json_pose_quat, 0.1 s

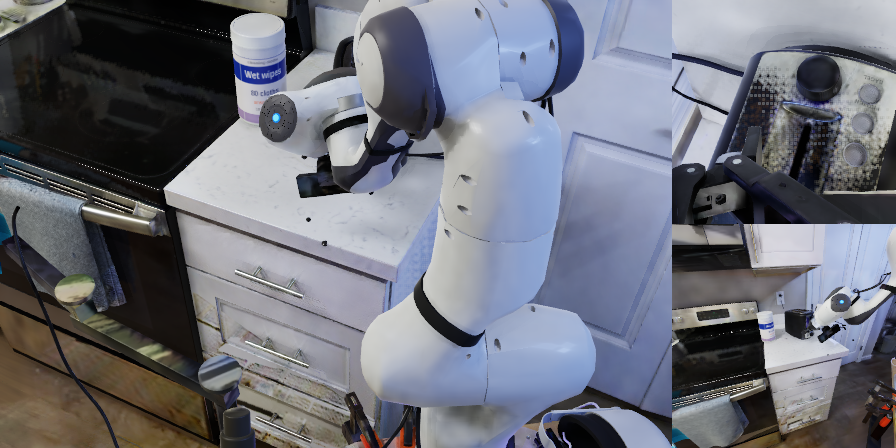R 610 22 75, 62 -49 -62, 36 87 -33, 88. Camera -460 228 840, 74 -11 -66, -14 -99 1
{"arm": {"position": [0.610, 0.022, 0.075], "rotation": [0.374, 0.106, 0.893, -0.228], "gripper": 0.088}}

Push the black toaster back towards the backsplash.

{"arm": {"position": [0.640, -0.003, 0.089], "rotation": [0.377, 0.107, 0.889, -0.238]}}
